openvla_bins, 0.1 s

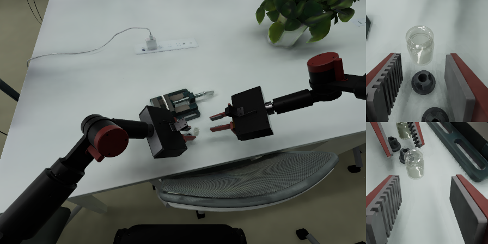R 102 5 558, -82 26 51, 4 -86 51, 34. L 20 37 565, 67 9 73, 39 80 -45, 29. Camera 533, 2 -51 -86

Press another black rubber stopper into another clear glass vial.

128 128 128 128 128 128 122 128 129 129 128 128 128 110
